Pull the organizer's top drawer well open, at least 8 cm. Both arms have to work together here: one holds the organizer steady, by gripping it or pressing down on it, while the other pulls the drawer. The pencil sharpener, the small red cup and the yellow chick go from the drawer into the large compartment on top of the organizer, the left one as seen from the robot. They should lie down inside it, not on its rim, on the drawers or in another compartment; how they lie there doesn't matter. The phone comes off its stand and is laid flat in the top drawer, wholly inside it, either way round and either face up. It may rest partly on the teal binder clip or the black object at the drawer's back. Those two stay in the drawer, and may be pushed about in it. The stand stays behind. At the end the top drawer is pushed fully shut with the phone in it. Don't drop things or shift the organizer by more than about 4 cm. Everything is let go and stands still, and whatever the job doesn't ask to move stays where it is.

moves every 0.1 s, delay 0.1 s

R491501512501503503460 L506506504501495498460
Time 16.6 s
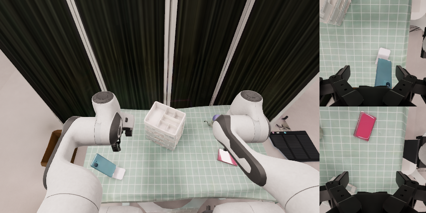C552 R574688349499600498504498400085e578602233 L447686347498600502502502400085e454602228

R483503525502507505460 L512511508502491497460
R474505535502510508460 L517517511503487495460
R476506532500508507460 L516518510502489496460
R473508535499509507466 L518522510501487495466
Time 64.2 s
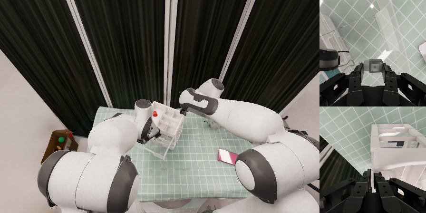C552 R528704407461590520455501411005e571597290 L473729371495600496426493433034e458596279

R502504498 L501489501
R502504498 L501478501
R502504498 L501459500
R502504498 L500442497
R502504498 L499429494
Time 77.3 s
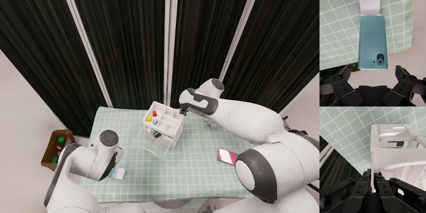C552 R528704407461590520455501411005e571597290 L415712335458590510475499403084e458605223

R503504498 L487540507500499497500
R503504498 L489537506500499497500
R503504498 L491530505
R503504498 L493520506
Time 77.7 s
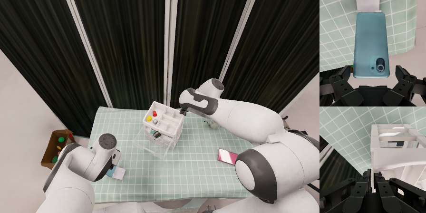C552 R528704407461590520455501411005e571597290 L411721335458590509475498403084e455600233

R503504498 L495513506
R503504498 L497507506503500498500
R503504498 L499504505503500499500
R503504498 L500502504503500499500
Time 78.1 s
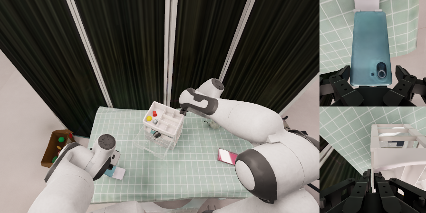C552 R528704407461590520455501411005e571597290 L409725335459591508475497403084e454597241

R503504498 L500501504503500499500
R503504498 L500501504503500498460
R503504498 L500501504503500498460
R503504498 L500501502502500499460
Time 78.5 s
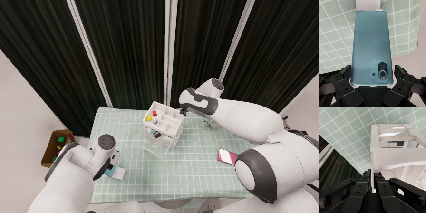C552 R528704407461590520455501411005e571597290 L409725336459591509476499403076e454597241

R503504498 L500501500501501499460
R503504498 L501501500500501500460
R503504498 L502501500500501500460
R503504498 L502501499
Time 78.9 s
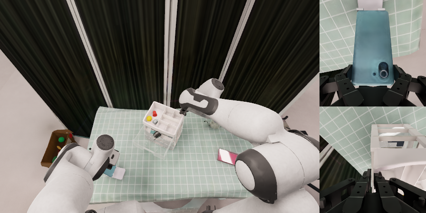C552 R528704407461590520455501411005e571597290 L409725336459591510476500403072e455597242

R503504498 L502501499
R503504498 L501501499
R503504498
R503504498 L498495500
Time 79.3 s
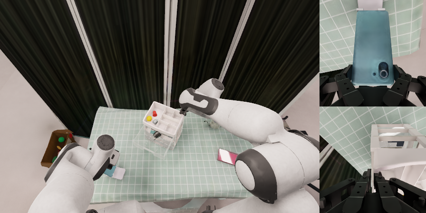C552 R528704407461590520455501411005e571597290 L409725337459591510476500403072e455597242

R503504498 L495489501
R503504498 L488467503
R503504498 L482445504
R503504498 L482424504e493528431
R503504498 L488411502e491534424
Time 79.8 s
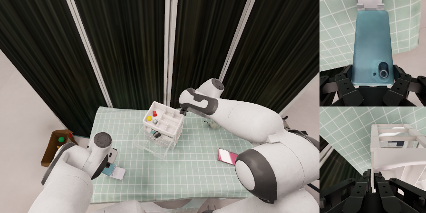C552 R528704407461590520455501411005e571597290 L406719337459591509475499403072e455598238

R503504498 L498431499
R503504498 L505455496
R503504498 L508479493500501497490
R503504498 L508492492498500496490
